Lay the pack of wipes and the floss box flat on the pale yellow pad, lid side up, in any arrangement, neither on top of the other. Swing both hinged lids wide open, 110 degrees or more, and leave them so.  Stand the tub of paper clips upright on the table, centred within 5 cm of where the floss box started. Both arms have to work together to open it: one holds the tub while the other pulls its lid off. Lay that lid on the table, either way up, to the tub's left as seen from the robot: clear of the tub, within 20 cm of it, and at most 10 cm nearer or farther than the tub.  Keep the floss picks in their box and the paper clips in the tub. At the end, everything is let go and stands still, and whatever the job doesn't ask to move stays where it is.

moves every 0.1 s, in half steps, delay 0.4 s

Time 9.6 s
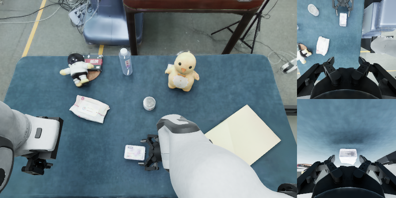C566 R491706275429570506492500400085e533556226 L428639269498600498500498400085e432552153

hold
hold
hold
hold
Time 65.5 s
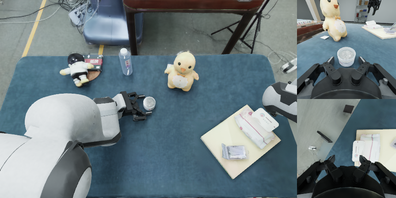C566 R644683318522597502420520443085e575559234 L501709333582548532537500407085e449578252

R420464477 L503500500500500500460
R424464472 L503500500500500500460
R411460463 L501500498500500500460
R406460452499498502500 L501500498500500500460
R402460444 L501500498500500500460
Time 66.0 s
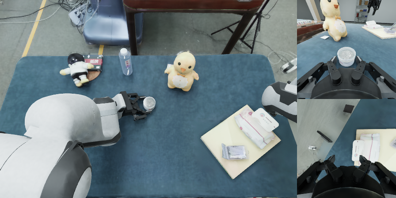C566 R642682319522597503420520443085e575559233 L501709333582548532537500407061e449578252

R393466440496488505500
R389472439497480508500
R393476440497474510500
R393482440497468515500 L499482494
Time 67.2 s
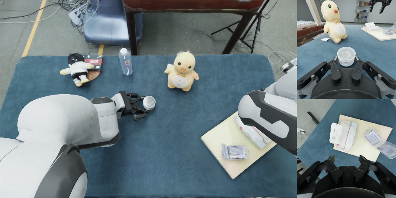C566 R605676311507599508436511424085e565549216 L500704331582547533537501407054e448575249

R390492444497466518500 L471486414500510497490
R390492444499466519500 L471486414501510496490
R394492445500466517500 L472484420501508496490
R394492442500466517500 L471484417501508496490
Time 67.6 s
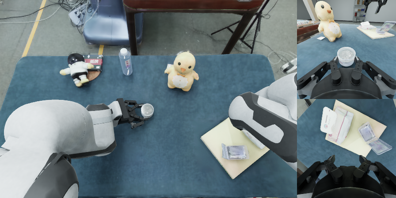C566 R592676307498600508448506415085e562547211 L498704320582549530534500406054e446570245

R392492441499466519500 L470484416500508497490
R395492444499466519500 L472484420501508498490
R394494442499466519500 L472482420501510498490
R391494443499466519500 L473482418502510497490
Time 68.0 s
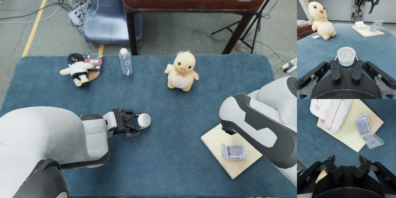C566 R578676304488599508462503407085e560546207 L494704308583549527530500405054e444566242

R395494444497466518500 L474482424501508496490
R395494444497466518500 L472482423501508496490
R394494442499464519500 L472484420501508496490
R400494444500466517500 L471484424501508496490
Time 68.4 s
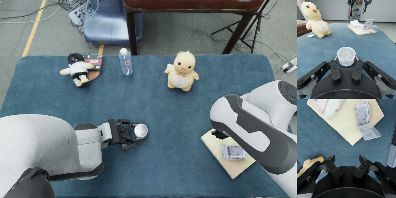C566 R565677300479598505477500403085e558545204 L491704296584549523527500404054e442563239

R399496442500466517500 L474492437501506496490
R397498440499466519500 L478500449501506496490
R399498442499466519500 L482506460
R399500442498472516500 L489510477
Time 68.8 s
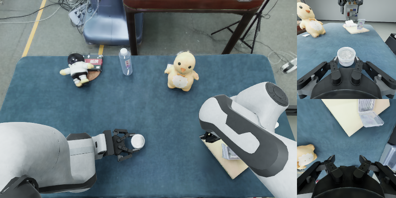C566 R551677296470595501494499400085e557545203 L487704284585549520523500403054e440560236

R399504442498476513500 L493516490
R401506443497480510500 L494520501
R399512442498486506500 L495522506
R401516443498490503500 L494522508
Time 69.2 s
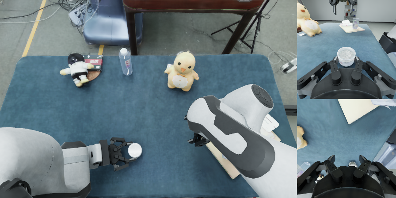C566 R537677292463593496510499400085e555545203 L485705275585549518521500402054e439559235

R404520445499494502500 L495522511
R406524446 L497518515
R408528450 L497514518
R414532452 L497512518
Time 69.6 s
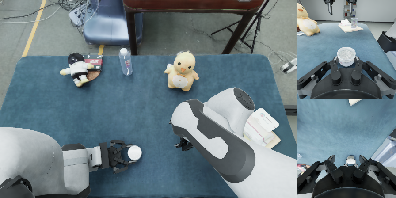C566 R523678288458591492518500402085e553545203 L484706273586549518520500402054e439560235

R435528460 L498512520
R445528463 L498512520
R455526467 L497512518
R460524471 L497510510
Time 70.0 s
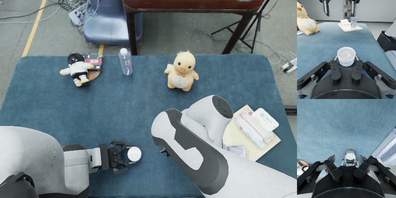C566 R508680283457590492521501402085e551545203 L484707272586549517520500402054e439561236

R461522472 L499508504
R466520475
R469516478
R472514480 L498500496
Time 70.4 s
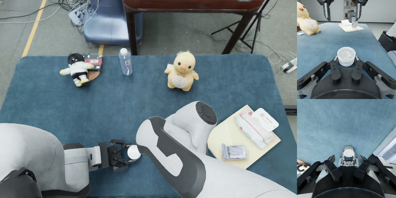C566 R500682280457590492521501402085e548545204 L484708275586548518521500402054e439562238

R474514481 L498500496
R475514484 L498500496
R475514484
R478512486
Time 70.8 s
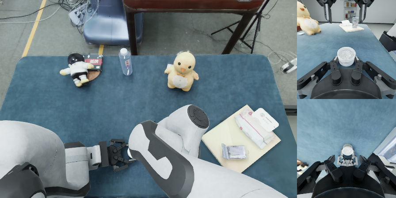C566 R495684278457590492521501402085e547546205 L484709275587547518521500402054e439563239

R482510487
R487510491
R490508490
R490508490
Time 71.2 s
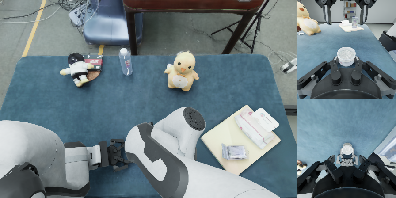C566 R493685277458590492521501402085e546546206 L484709275587547518520500402054e438563239

R490508490
R491508491
R495506494
R500504497
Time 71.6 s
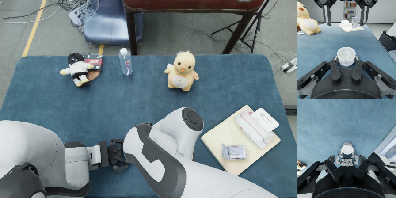C566 R492685277458590491521501402085e546546206 L484709275587547518520500402054e438563239

hold
hold
R503498502
hold
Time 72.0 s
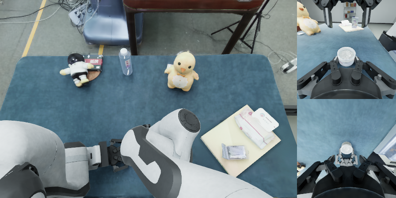C566 R491686276458590491520499402085e545546206 L484709275587547518520500402054e438563239

hold
hold
hold
hold
R488524499
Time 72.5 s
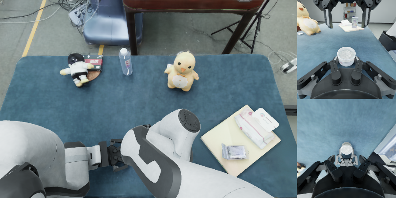C566 R491686276458591491520499402085e545546207 L484709275587547517520500402054e438563239

R478544499
R476558500
R474566498
R476562500
R479552502
R480542503
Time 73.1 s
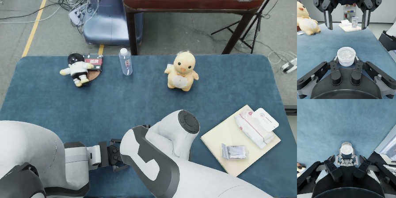C566 R490688276458590492518499402085e544547208 L484709275587547517520500402054e438563239

R482532504
R486520505
R488518503
R488516503
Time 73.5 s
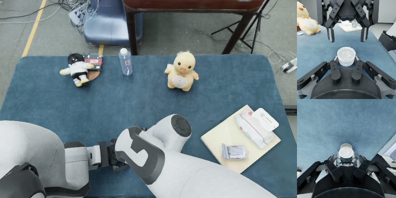C566 R487696275459591491518498402085e540550216 L484709275587547517520500402054e438563239

R487518501
R487520501
R489518502
R492512501
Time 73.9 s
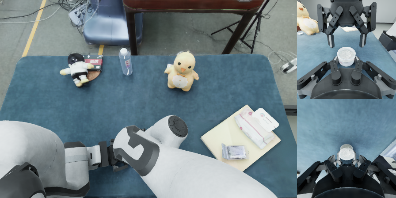C566 R486699275459590490518498402085e538551220 L484709275587547517520500402054e438563239

R493508503
R495504504
R495502504
R495502504
